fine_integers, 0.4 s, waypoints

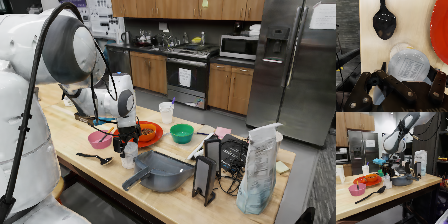R 471 176 63, -1 2 -100, 100 -5 -1, 86. Camera -122 -336 623, 79 43 -44, 46 -89 -3
47056,17571,6335,-22672,-21523,-113,8571

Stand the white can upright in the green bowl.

47831,17928,5970,-22814,-21576,30,3888
